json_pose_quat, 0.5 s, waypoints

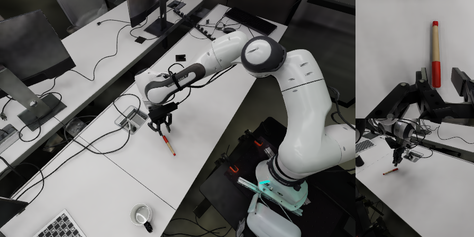R 506 212 73, -52 11 -85, 19 98 1, 39. Camera 138 455 929, 39 -35 -85, -67 -74 0
{"arm": {"position": [0.506, 0.212, 0.073], "rotation": [0.273, -0.093, -0.957, -0.029], "gripper": 0.039}}

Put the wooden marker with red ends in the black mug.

{"arm": {"position": [0.509, 0.216, 0.020], "rotation": [0.275, -0.100, -0.956, -0.030], "gripper": 0.038}}
